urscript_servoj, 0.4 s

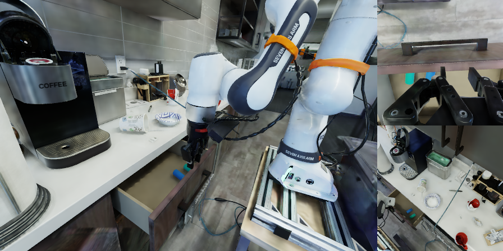R joints 4 -5 39 -157 0 154 45, 296 263 5, 3 -2 -100, 5 100 -2, 41. Camera 103 649 334, 46 -79 -41, -84 -53 7
servoj([0.0687, -0.0906, 0.6782, -2.7468, 0.0028, 2.6874, 0.7840])
rq_move(136)

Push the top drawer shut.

servoj([0.0464, 0.1248, 0.7370, -2.7487, -0.6313, 2.8676, 1.4120])
